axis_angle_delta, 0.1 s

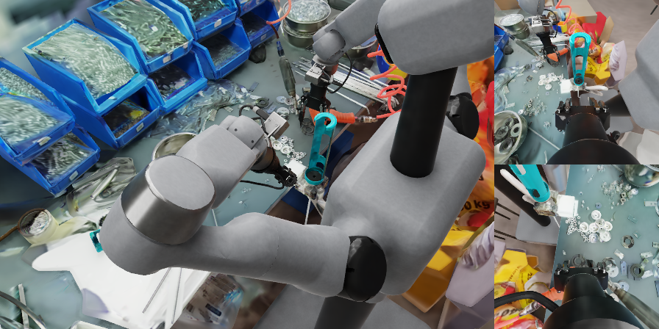R 372 -339 13, -3 20 -98, 99 15 0, 56. L 258 -29 164, -8 -52 -85, -99 15 0, 54. Camera -71 542 1016, 39 -49 -78, -78 -62 0

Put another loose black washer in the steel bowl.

right position: 0.0 0.0 0.0; rotation: -0.91 0.40 -0.12 0.1; gripper: 5.4
left position: 0.0 0.0 0.0; rotation: 0.27 -0.55 -0.79 0.1; gripper: 5.4
